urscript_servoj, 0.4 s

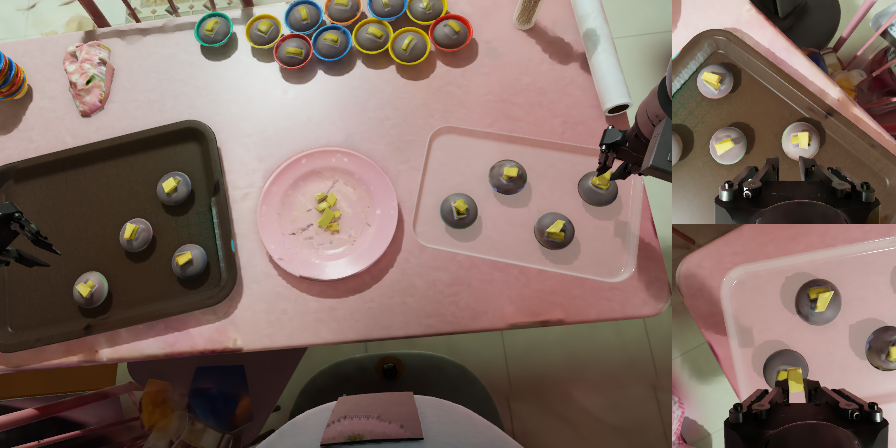R joints -126 -20 77 103 -11 32 -63, 398 -378 83, 0 0 -100, 46 89 0, 17. L joints -73 -9 113 -88 -14 -42 87, 345 487 138, -16 -16 -97, -70 71 0, 22. Camera 147 -23 876, 26 8 -96, -8 -99 -11
servoj([-2.2012, -0.3473, 1.3500, 1.7943, -0.1883, 0.5546, -1.0994]) # right
rq_move(214) # right
servoj([-1.2792, -0.1528, 1.9714, -1.5280, -0.2404, -0.7374, 1.5224]) # left
rq_move(200) # left

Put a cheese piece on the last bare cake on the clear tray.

servoj([-2.2012, -0.3323, 1.3461, 1.7794, -0.2041, 0.5765, -1.0889]) # right
rq_move(222) # right
